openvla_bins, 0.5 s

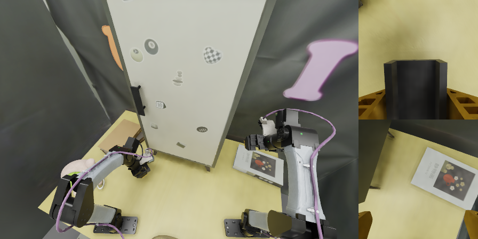R 361 111 671, 1 25 97, 100 -1 -1, 93. L -209 282 846, 25 56 79, 54 59 -60, 50. Camera 889, -1 -68 -73

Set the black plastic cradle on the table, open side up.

128 128 128 128 128 128 255 161 151 121 129 160 162 108
